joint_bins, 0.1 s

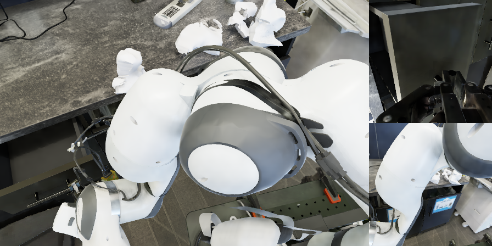R joints 48 59 22 -102 -135 128 64, 333 627 -102, 72 43 -55, -55 -15 -82, 13. Camera 25 351 685, 51 -10 -85, -19 -98 0

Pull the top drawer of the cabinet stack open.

128 127 129 126 127 128 130 1
